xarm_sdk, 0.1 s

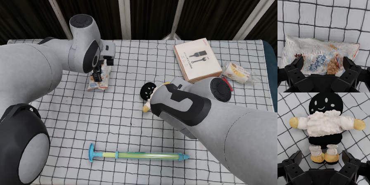R 510 -122 60, 15 26 -95, 85 -53 -1, 85. L 652 202 44, 0 0 -100, -99 -11 0, 85. Camera 246 -9 823, 38 3 -93, 9 -100 1
right.set_servo_cartesian([510.1, -122.1, 60.3, -179.4, -17.8, 58.0])
right.set_gripper_position(847)
left.set_servo_cartesian([651.9, 202.1, 44.0, -179.8, 0.1, -83.8])
left.set_gripper_position(848)

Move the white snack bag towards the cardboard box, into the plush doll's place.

right.set_servo_cartesian([530.0, -112.6, 27.8, -179.7, -18.1, 57.6])
right.set_gripper_position(849)
left.set_servo_cartesian([659.7, 202.5, 27.0, -179.8, 0.3, -84.8])
left.set_gripper_position(850)
